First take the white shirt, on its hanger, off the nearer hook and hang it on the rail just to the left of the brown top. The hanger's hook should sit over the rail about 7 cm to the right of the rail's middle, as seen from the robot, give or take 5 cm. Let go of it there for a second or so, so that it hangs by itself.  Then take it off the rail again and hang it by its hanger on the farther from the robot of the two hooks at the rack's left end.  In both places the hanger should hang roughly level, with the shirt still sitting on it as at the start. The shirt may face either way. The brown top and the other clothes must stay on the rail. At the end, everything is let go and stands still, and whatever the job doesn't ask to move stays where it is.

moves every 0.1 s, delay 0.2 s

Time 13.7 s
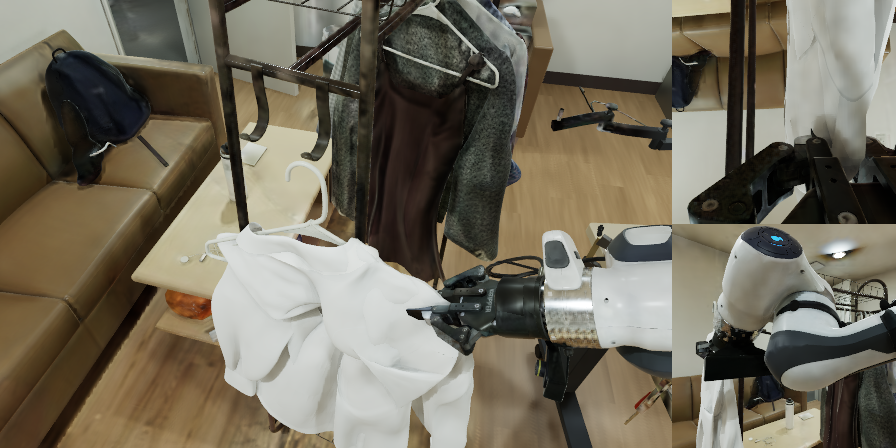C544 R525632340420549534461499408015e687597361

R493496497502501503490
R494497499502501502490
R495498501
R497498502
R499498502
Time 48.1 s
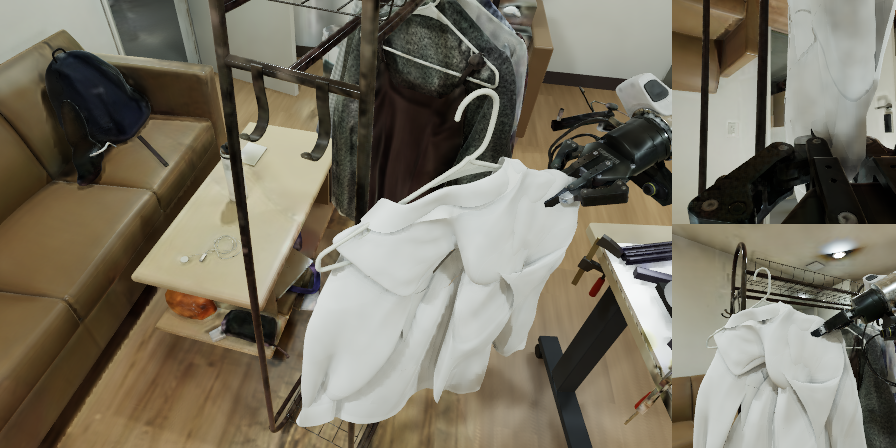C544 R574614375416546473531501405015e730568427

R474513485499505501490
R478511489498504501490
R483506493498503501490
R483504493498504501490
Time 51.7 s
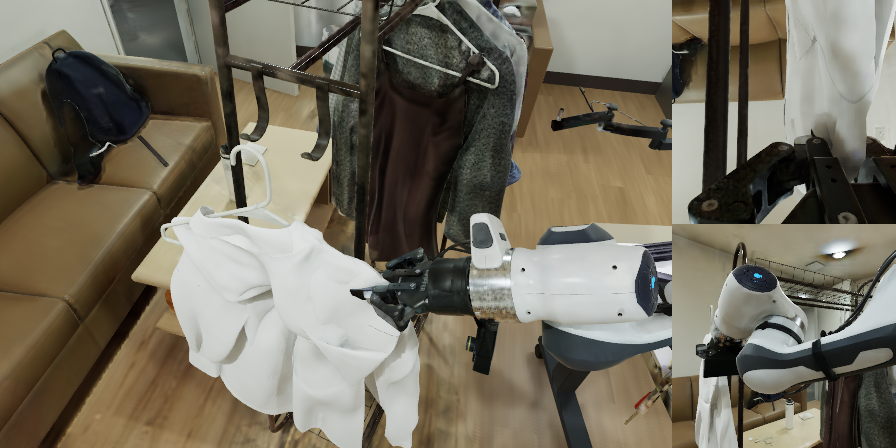C544 R505633350418546533462499407015e671610362

R484502503501504500490
R485502503501504500490
R485501503501504500490
R487501502501503500490
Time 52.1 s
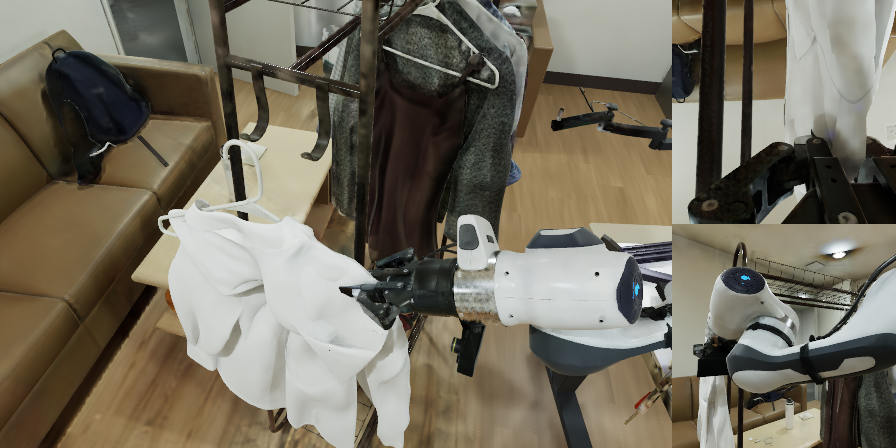C544 R501633351419546537459499409015e666615364

R490502500
R493502499
R496503499
R497502499
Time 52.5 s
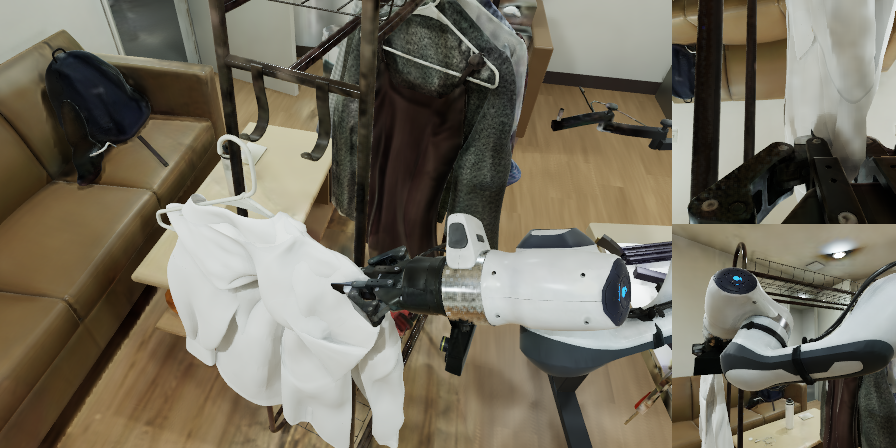C544 R499632352420546539456499410015e662618367

R498502500
R497501500
R498500501
R498499502
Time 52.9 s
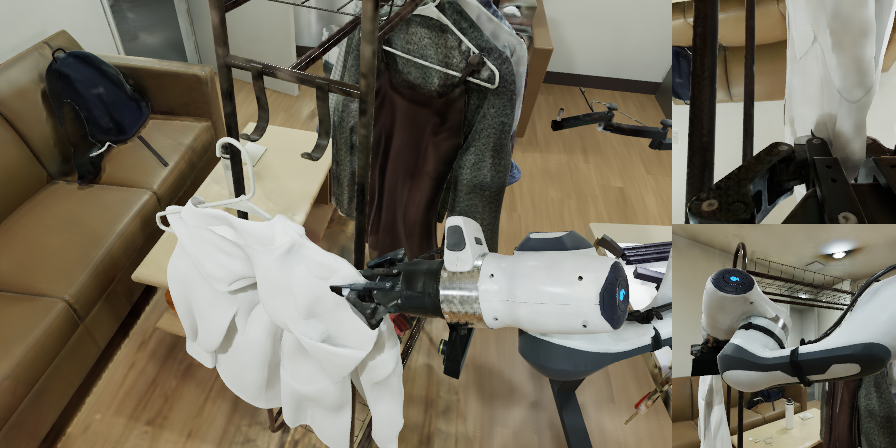C544 R498633351420547539456499410015e661619367

R499498502
R500498501
R501498501
hold
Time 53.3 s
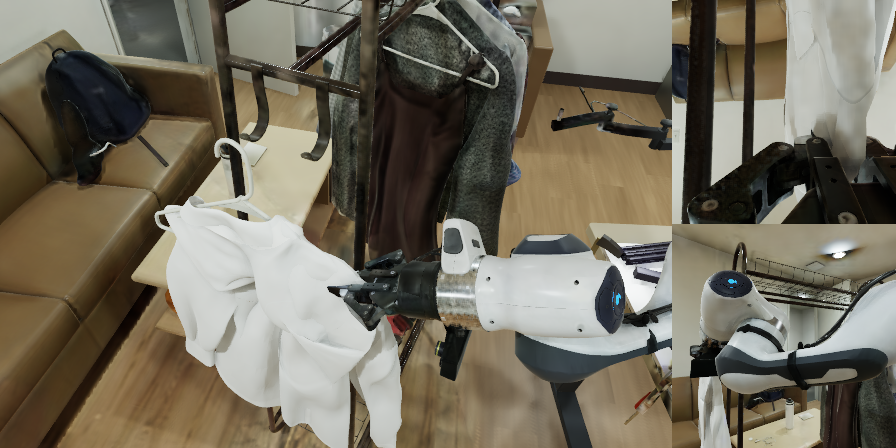C544 R497633351420546540455500411015e660621367

hold
hold
hold
hold
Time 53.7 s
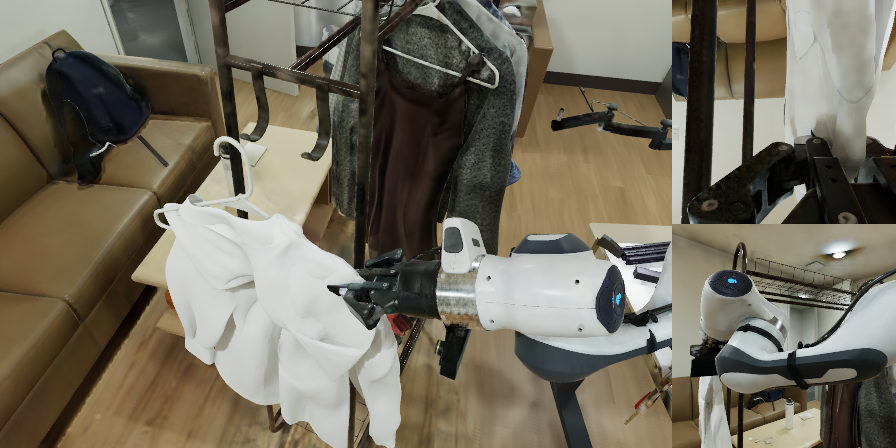C544 R497633352420545540456500410015e660621367

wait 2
R502500507
R502500514499501499490
R504500519499502499490
R506500520499503500490
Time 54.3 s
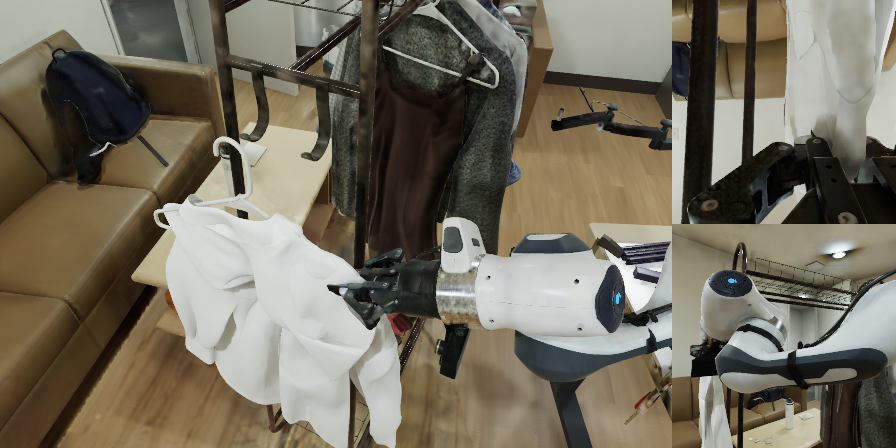C544 R497633352420545540455501411015e660621367

R508500518499503500490
R510501515499503500490
R510504513
R510506513
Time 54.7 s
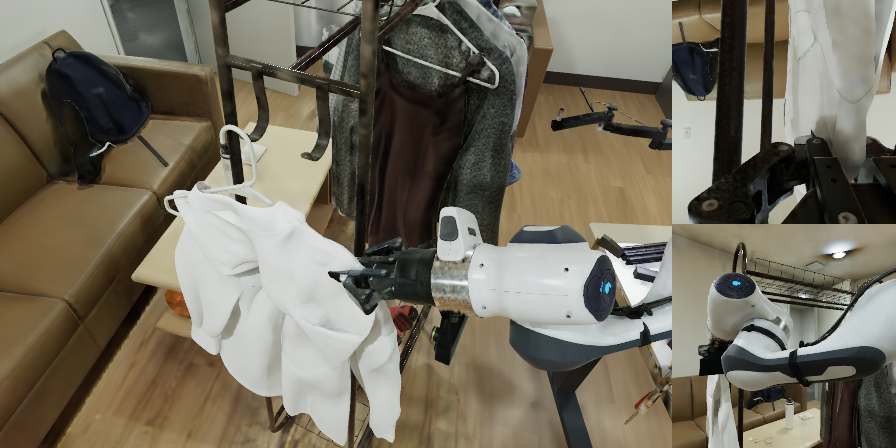C544 R498633358422546544452502412015e661619367

R509510511
R508513509
R506511505
R506511503
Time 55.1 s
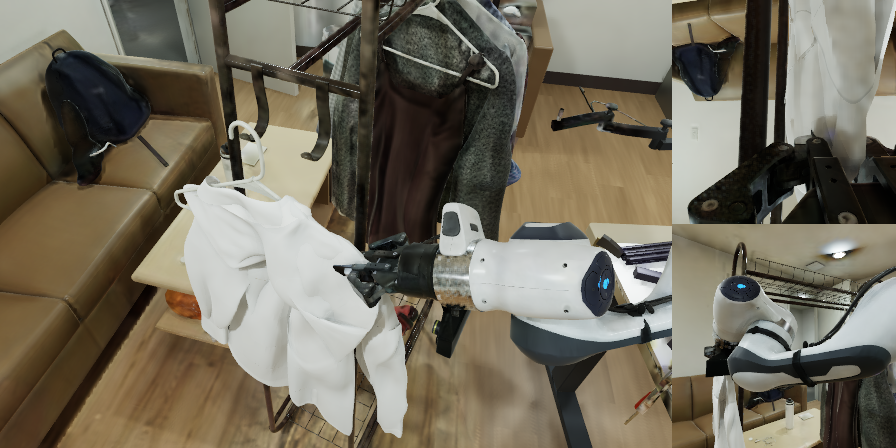C544 R500634362423546545450503413015e663618365

R505510501497500501490
R504509501497500502490
R503509500497500502490
R502510500497500502490
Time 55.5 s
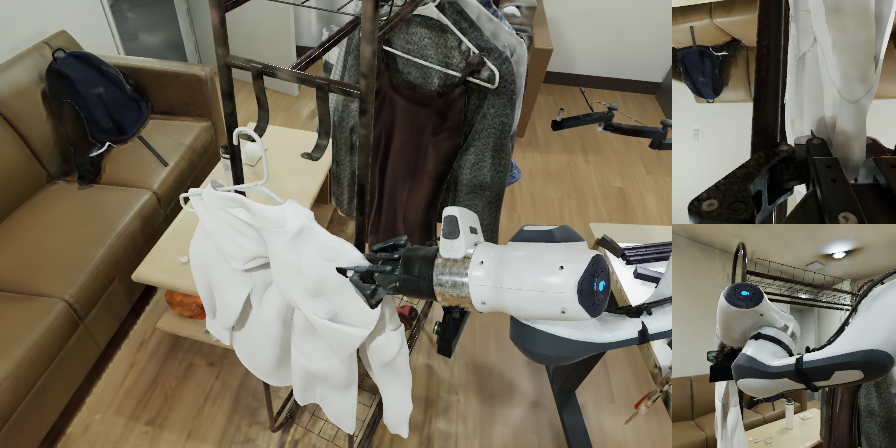C544 R501637363424546545450503413015e665617364

R502511499497500502490
R501509499497500502490
R501508498498500502490
R501508498498500502490
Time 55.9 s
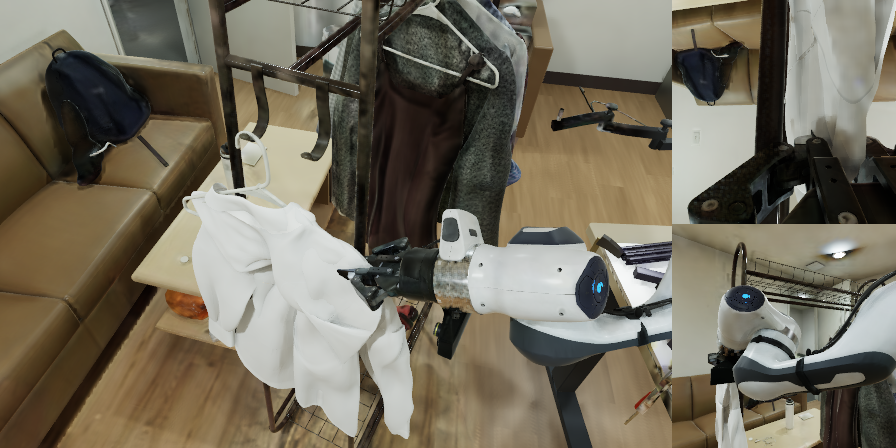C544 R501639364424547545450503413015e665617363

R501508498498500502490
R501508498498500502490
R501508498498500502490
R501507498
R502506498
R502506498
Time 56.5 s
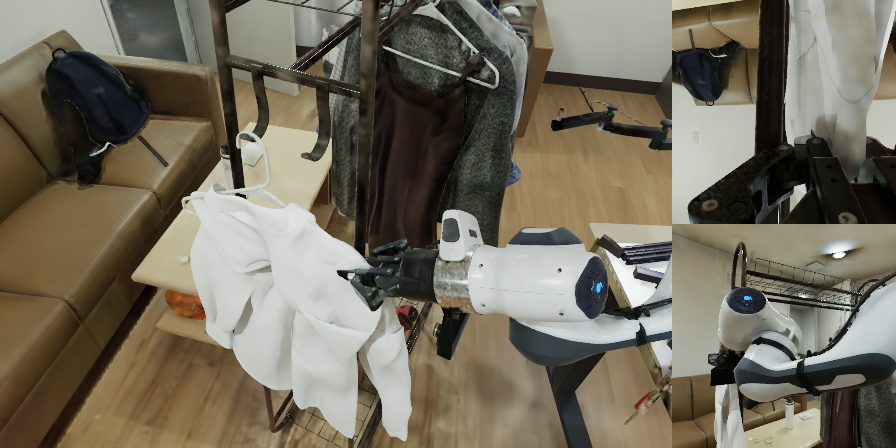C544 R501639364423546545450502413015e666617363

R502505499
R502505499
R502505500
R502505500
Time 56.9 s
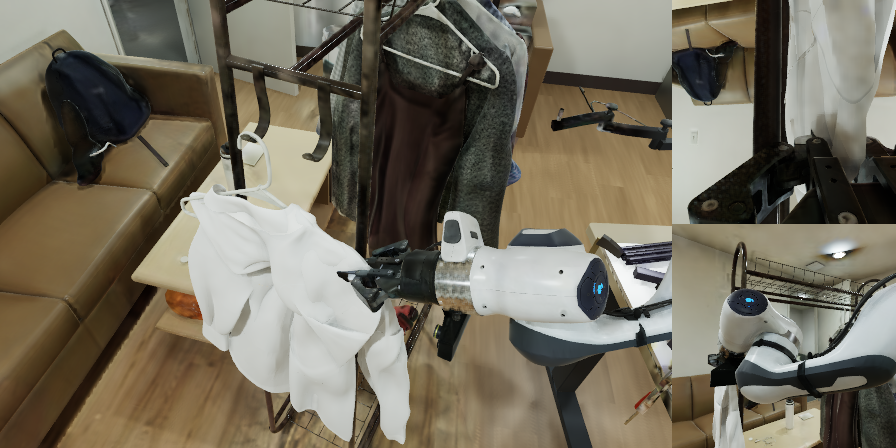C544 R501640363423546544451500413015e666617362

R501505501
R501505501
R501505501
R501505501500500500525
R501505501500500500525
R501504500500500499525
R499499500500500500515
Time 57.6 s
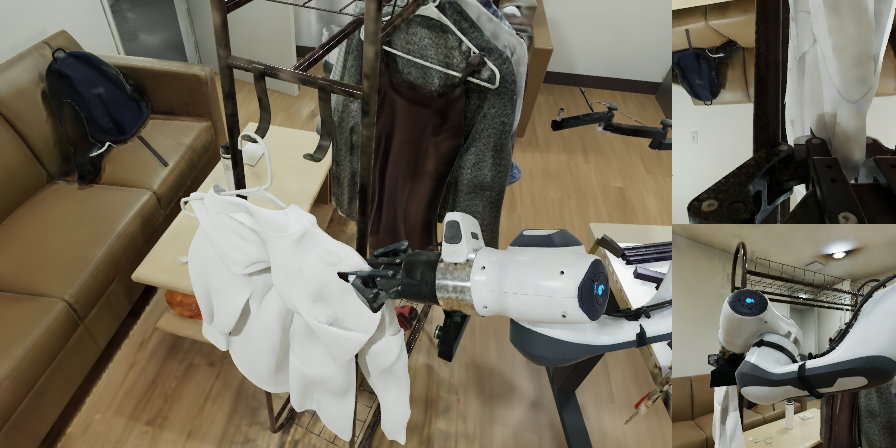C544 R501641363423546544450500413020e666617362

R497494501500499500506
R497493502
R497493502
R497493501
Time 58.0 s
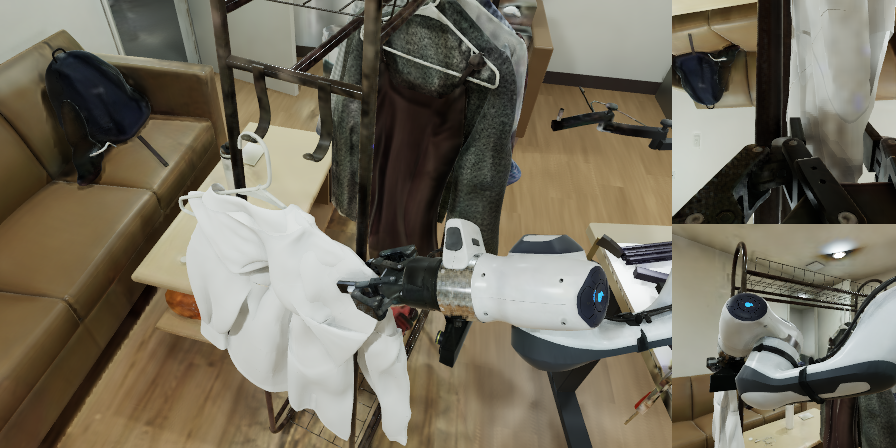C544 R502643363423547544450500413041e667618361

R497494501
R498495499
R498498499
hold
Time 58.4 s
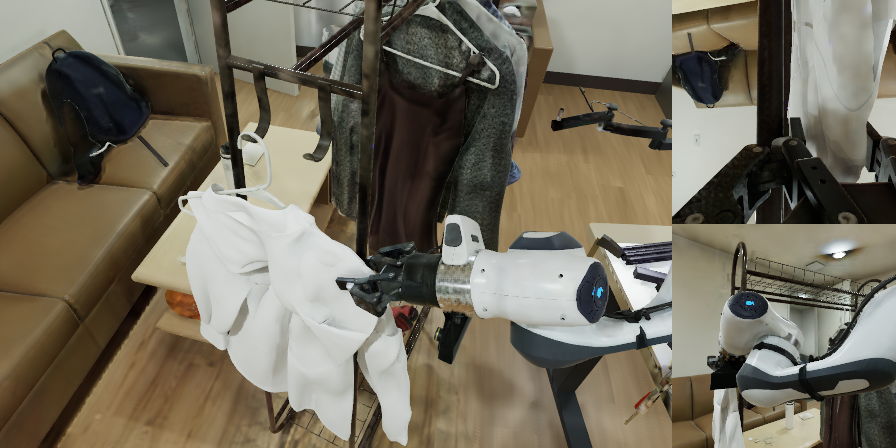C544 R502641364423546544450499413041e667617362

R508498494
R517496490
R528491482
R539488478
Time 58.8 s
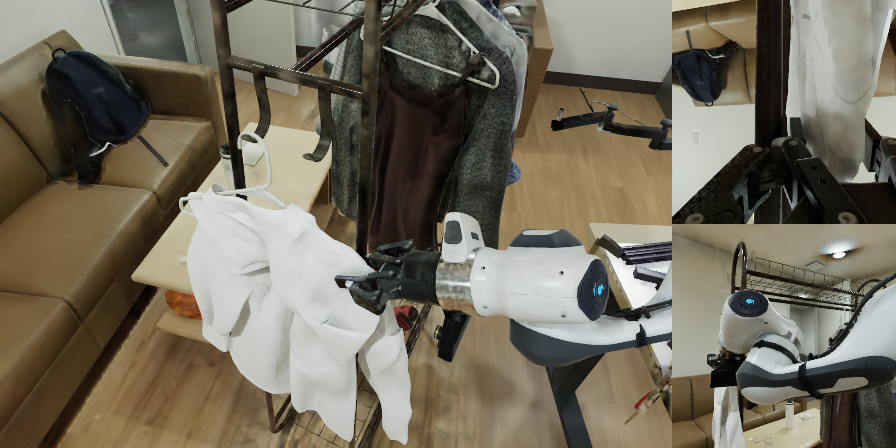C544 R501640363423546544451500413041e667617362

R536491483
R540492485500502499513
R543493489500503499513
R544492490499503499510
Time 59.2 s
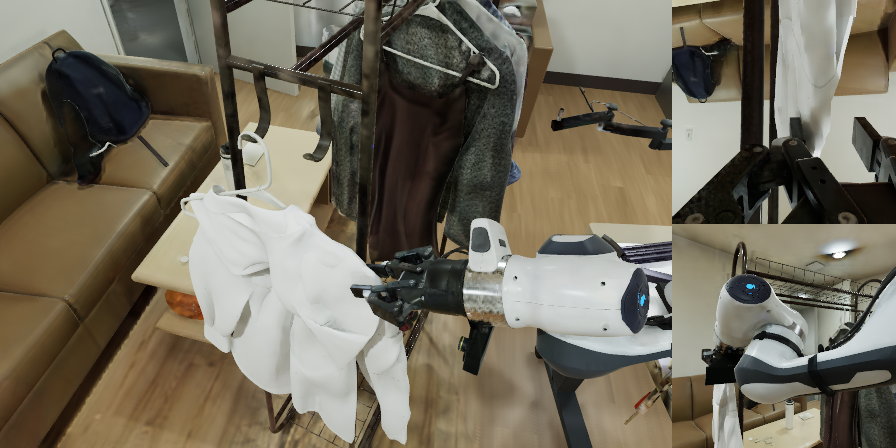C544 R508636355421545542453500412042e674614358

R537495494499504499500
R535496496498504498535
R531498500498504499535
R529498501498504499531
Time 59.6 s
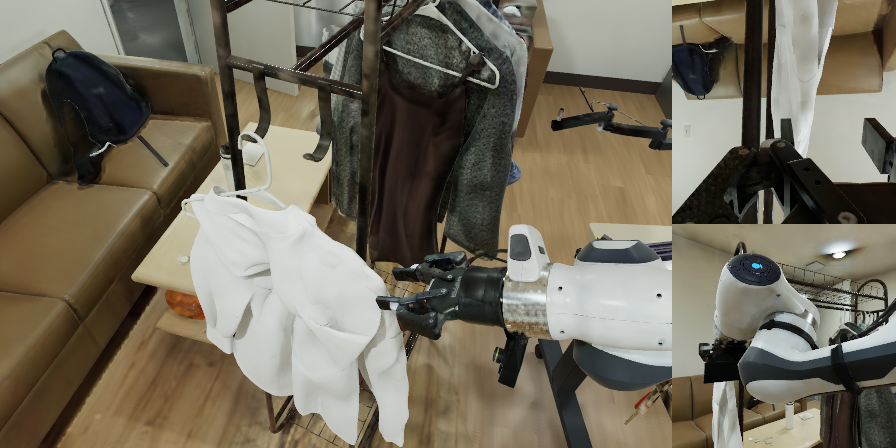C544 R517632349421545542454501411056e682610354

R527498501498504499522
R525499501498504499513
R523499502498505499500
R521500503498505499500
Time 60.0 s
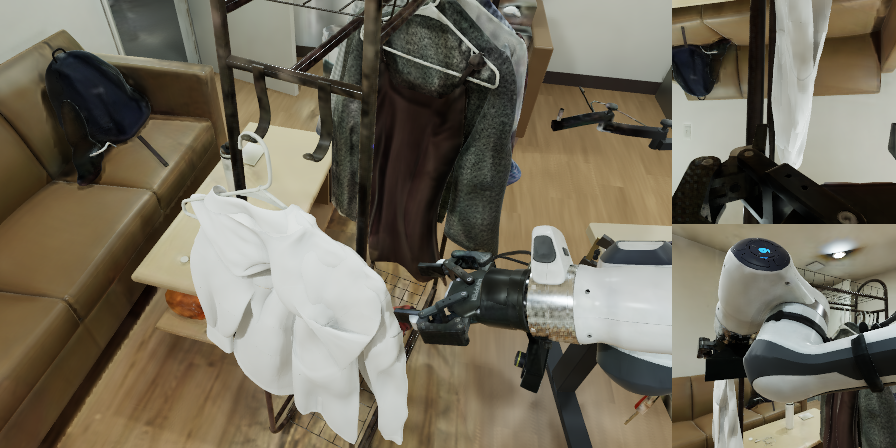C544 R522630347421545541454501411087e687608352

R520500504498505500500
R519500504498504500500
R519500504498504500500
R517500504498504500500
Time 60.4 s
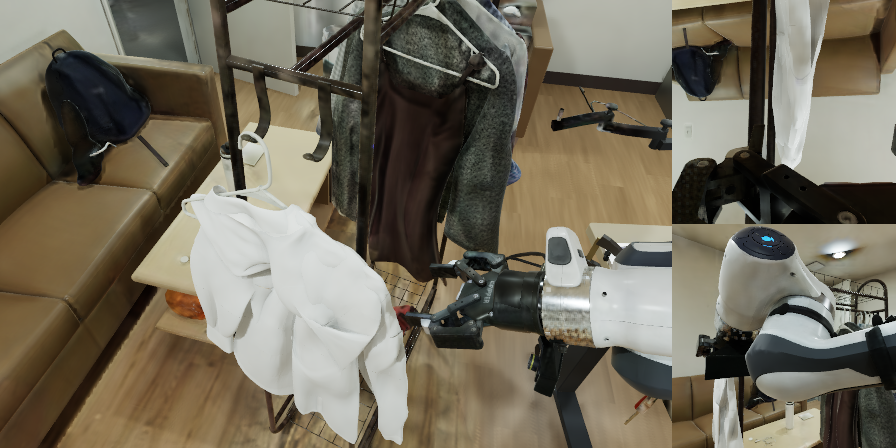C544 R525629345421545542454501411088e690607351

R514501505498504500500
R512502507498505500500
R511502508498505500500
R511502508498505500500
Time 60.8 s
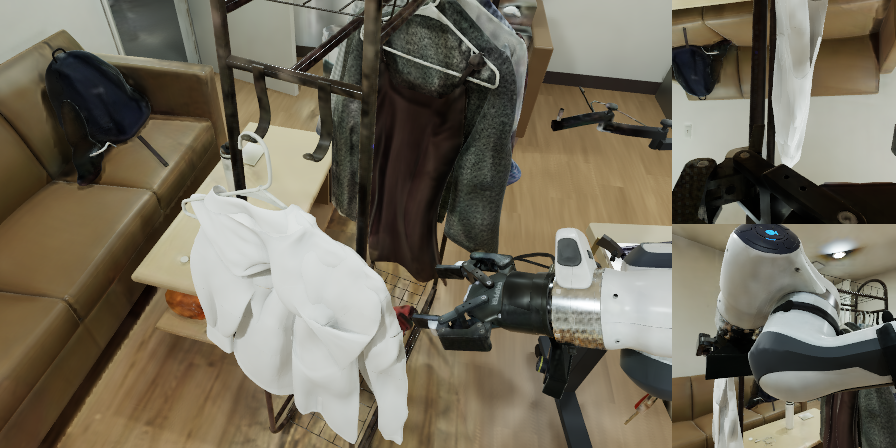C544 R527629344421545542454501411088e692607351

R511502507498504500500
R509502505499503500500
R507502503
R504501502
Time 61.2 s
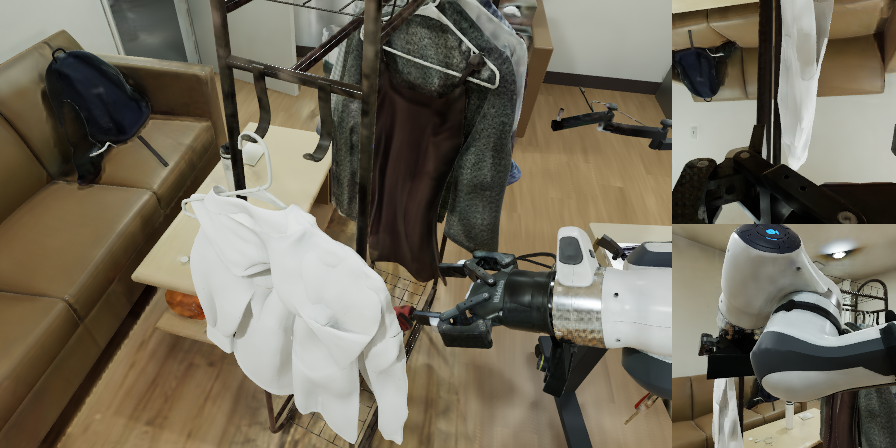C544 R528629346422546543452500412088e693607350

hold
hold
hold
hold
